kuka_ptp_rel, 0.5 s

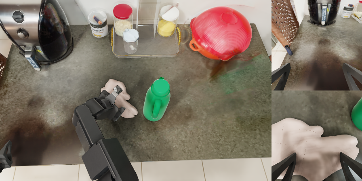R joints -54 0 48 -39 -62 -74 23, 630 -189 34, 44 -46 -77, -73 -68 -1, 81. L joints -2 -6 2 114 6 1 -43, 443 238 134, 93 1 -36, 1 -100 1, 99. Camera 304 -241 839, 44 -4 -90, -3 -100 3

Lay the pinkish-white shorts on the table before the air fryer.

R: PTP_REL {A1 0.39, A2 -0.76, A3 -1.49, A4 1.76, A5 -0.22, A6 1.31, A7 -2.28}
R: GRIP(38.7)
